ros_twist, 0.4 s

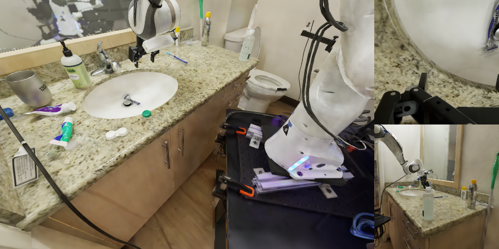R 618 -350 39, 26 -21 -94, 59 81 -2, 88. Camera 301 341 369, 9 -69 -71, -99 -17 4

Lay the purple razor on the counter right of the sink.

twist: {linear: {x: 0.025, y: 0.176, z: -0.031}, angular: {x: 0.02, y: 0.03, z: 0.22}}
gripper: {position: 0.088}
